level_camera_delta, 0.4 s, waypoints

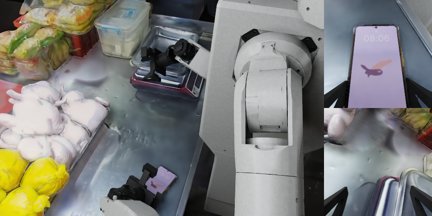R -74 729 965, -77 60 23, -4 -39 92, 89. L -38 896 503, 43 70 57, 80 0 -60, 81. Camera 911, 0 70 71, 100 0 0

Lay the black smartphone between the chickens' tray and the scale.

R500500500500500500499 L501478502500500498478
